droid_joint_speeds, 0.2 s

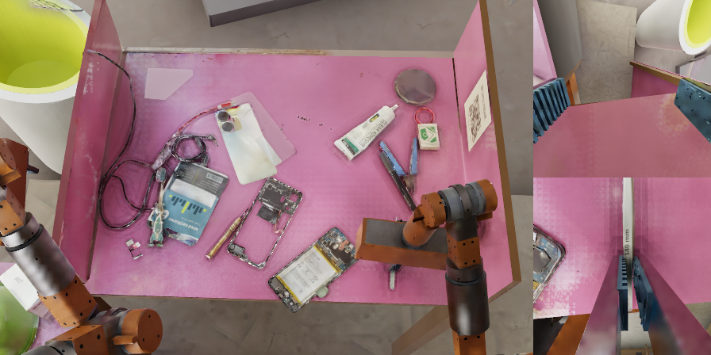R joints 127 -87 -101 -99 12 134 23, 383 -239 30, 1 0 -100, -12 -99 0, 6. L joints -121 -115 78 -120 34 125 -63, 461 392 117, 28 0 -96, 96 1 28, 88. Camera 73 -18 1166, 38 1 -92, 2 -100 0

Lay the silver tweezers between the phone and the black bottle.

[0.00, 0.00, 0.01, 0.01, -0.01, -0.01, -0.01, 1.00, 0.00, 0.00, 0.00, 0.00, 0.00, 0.00, 0.00, 0.00]
